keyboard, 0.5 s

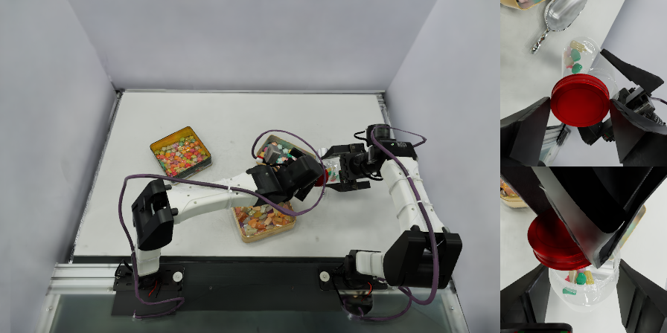R 242 770 450, -31 88 35, -14 -40 90, 73. L 191 739 416, 43 61 66, 41 -79 46, 64. Camera 943, 1 86 52, 100 -1 0

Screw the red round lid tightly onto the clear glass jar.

R> x41 L> d11 r1 w8 k3 j4 x41
